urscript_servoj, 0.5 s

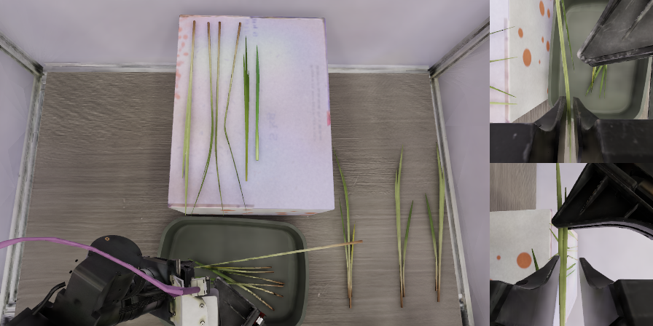R joints 70 65 44 14 18 -81, 207 30 296, 60 80 -11, 17 1 99, 21. L joints -32 81 94 -68 31 50, 237 78 289, 13 -70 -71, -99 -3 -16, 5. Camera 298 -5 851, 21 -2 -98, -1 -100 2
servoj([1.2221, 1.1389, 0.7702, 0.2527, 0.3068, -1.4083]) # right
rq_move(194) # right
servoj([-0.5653, 1.4212, 1.6428, -1.1839, 0.5440, 0.8693]) # left
rq_move(239) # left

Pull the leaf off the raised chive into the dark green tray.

servoj([1.1019, 0.9952, 0.4518, 0.5238, 0.0754, -1.6455]) # right
rq_move(192) # right
servoj([-0.5164, 1.5787, 1.8121, -1.3458, 0.6821, 0.7278]) # left
rq_move(248) # left
